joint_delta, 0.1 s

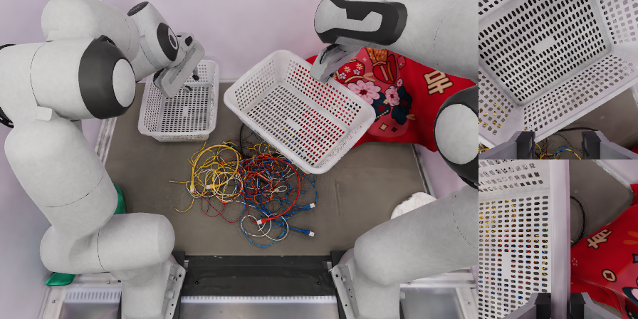R joints 20 -6 -11 -129 13 117 1, 474 -201 317, -12 19 -97, 71 -67 -22, 13. L joints 5 15 -10 -121 -26 133 0, 566 209 204, -3 -36 -93, 85 -50 17, 38. Camera -159 29 961, 49 2 -87, 0 -100 -3

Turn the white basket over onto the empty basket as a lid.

R508496515498520531572487 L553468503481352417445501
